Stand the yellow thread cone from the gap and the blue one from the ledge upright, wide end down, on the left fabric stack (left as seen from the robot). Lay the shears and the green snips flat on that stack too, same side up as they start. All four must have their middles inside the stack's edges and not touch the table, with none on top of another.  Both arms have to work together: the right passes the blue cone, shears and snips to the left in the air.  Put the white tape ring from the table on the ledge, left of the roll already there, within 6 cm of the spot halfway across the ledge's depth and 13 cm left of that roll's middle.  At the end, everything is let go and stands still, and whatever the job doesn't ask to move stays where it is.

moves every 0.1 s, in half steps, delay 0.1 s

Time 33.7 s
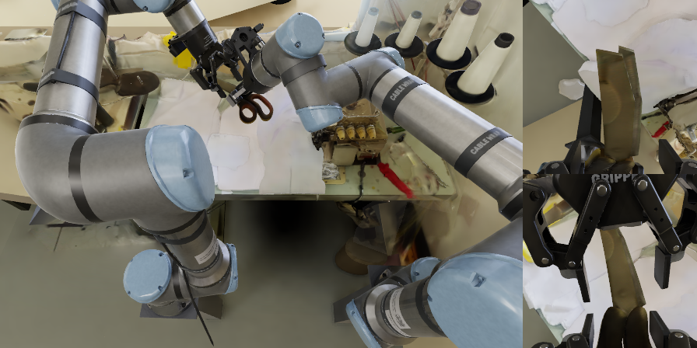C561 R482651390459583537567500574053 L479651396547582468556500583070

R498492500
hold
hold
hold
hold
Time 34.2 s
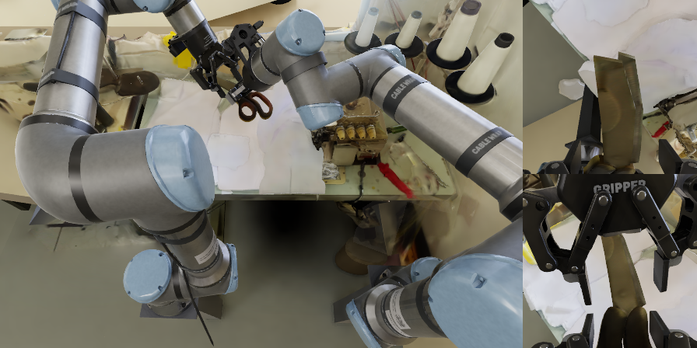C561 R482649390458583537567500574053 L479651396547582468556500583070

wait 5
L500500500500500500460
L500500500500500500460
L500500500500500500460
hold
L500500500500500500460
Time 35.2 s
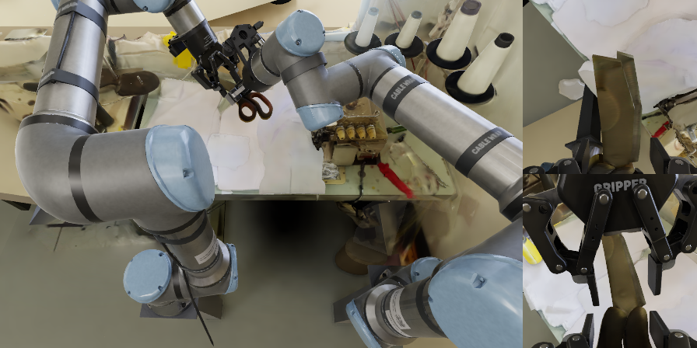C561 R482649390458583537567500574053 L479651396547582468556500583042

L500500500500500500460
L500500500500500500468
L500500500500500500468
L500500500500500500468
hold
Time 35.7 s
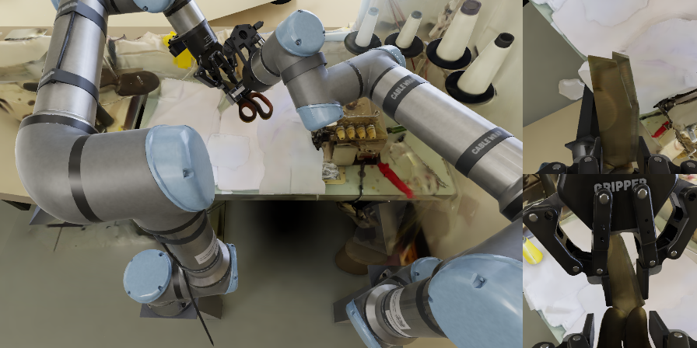C561 R482649390458583537567500574052 L479651396547582468556500583032

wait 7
R502500498500500500518
R502498498500500500518
R502498498500500500518
R502496498500500500518
R504484496500500500518
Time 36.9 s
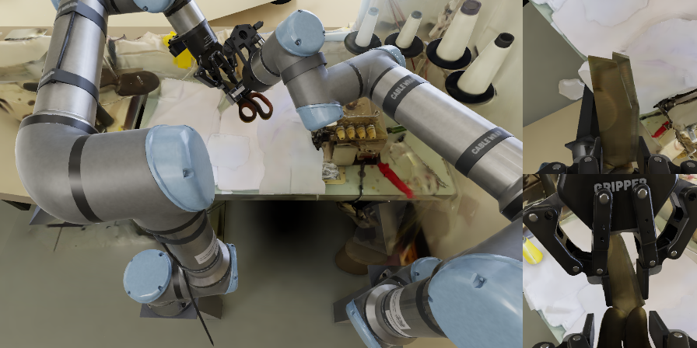C561 R482649390458583537567500574059 L479651396547582468556500583032

R506472496
R506460494
R508454494
R506458494500500500488
R504464496500500500488
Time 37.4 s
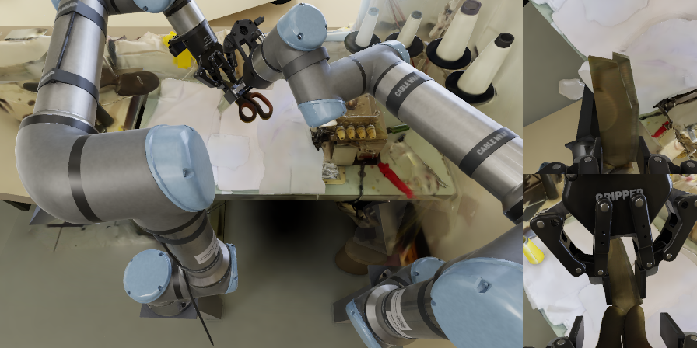C561 R483646389459583537567500574070 L479651396547582468556500583032

R504476498500500500488
R502484498
R502490498502500500494
R502492500
R500494500
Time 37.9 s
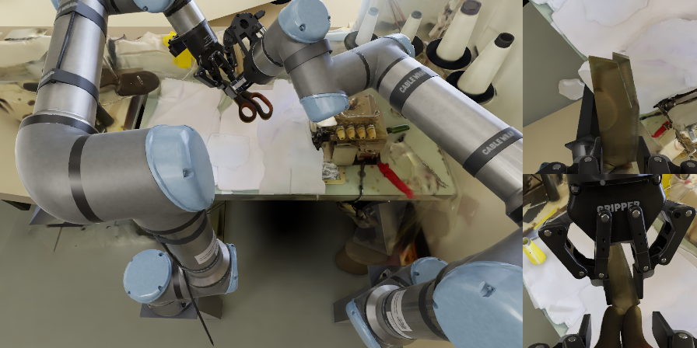C561 R483643389459583537567500574058 L479651396547582468556500583032

R500496500
hold
hold
hold
hold
